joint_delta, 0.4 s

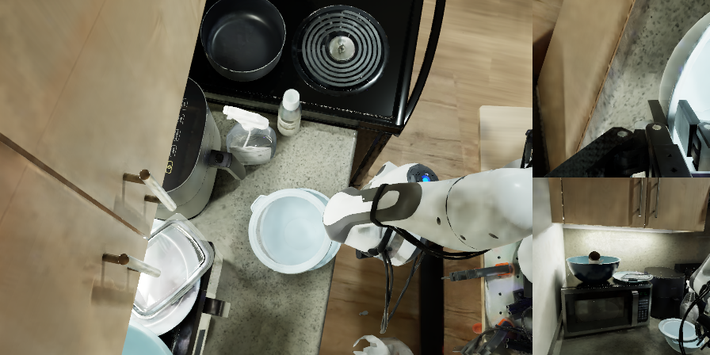R joints -4 21 4 -141 107 176 -29, 456 -65 73, 34 8 -94, 91 21 35, 14. Camera 604 160 1508, 1 -22 -98, -100 -4 -1

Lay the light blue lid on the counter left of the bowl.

R489441513446423503579501
